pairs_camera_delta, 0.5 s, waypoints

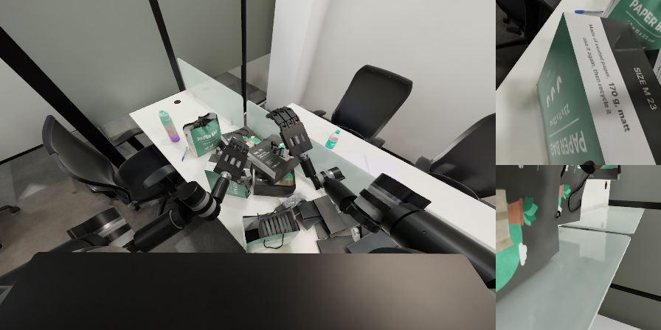R 143 -152 880, -96 -19 22, 26 -91 32, 102, tips -35 86 166, 27 196 216, 24 223 192, 24 241 160. L -63 29 836, 64 18 74, 49 65 -59, 122, tips -34 -91 164, 68 -223 214, 64 -250 188, 61 -267 155. Base. Camera 948, 0 -59 -81

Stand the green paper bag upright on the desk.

R: position x=+0 y=+0 z=+0 rotation rx=-0.1 ry=+0.1 rz=+0.0 thumb thumb_x=-1 thumb_y=+0 thumb_z=+0 index index_x=+0 index_y=+0 index_z=+0 middle middle_x=+0 middle_y=+0 middle_z=+0 ring ring_x=+0 ring_y=+0 ring_z=+0 | L: position x=-5 y=+17 z=+32 rotation rx=+0.0 ry=+0.2 rz=+0.5 thumb thumb_x=+0 thumb_y=+0 thumb_z=-1 index index_x=+1 index_y=+0 index_z=+0 middle middle_x=+0 middle_y=+0 middle_z=+0 ring ring_x=+0 ring_y=+0 ring_z=+0 | base forward=+0 left=+0 turn_left=+0.0
